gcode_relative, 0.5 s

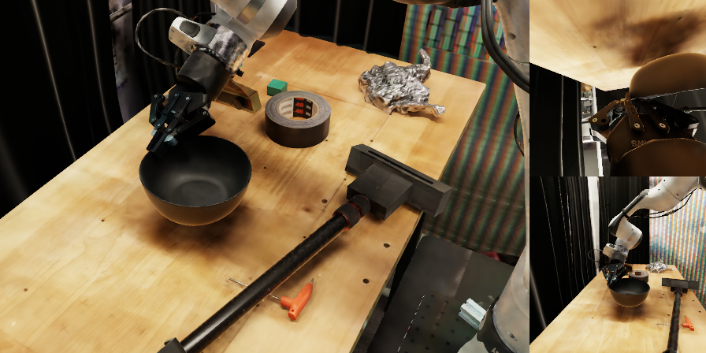R 588 45 107, 0 87 -49, -99 8 13, 6. Camera 77 490 639, 42 -61 -67, -83 -56 0

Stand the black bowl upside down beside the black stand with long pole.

G91 G1 X-0.3 Y-0.2 Z0.2 A-0.1 B0.2 C0.1 S0.0
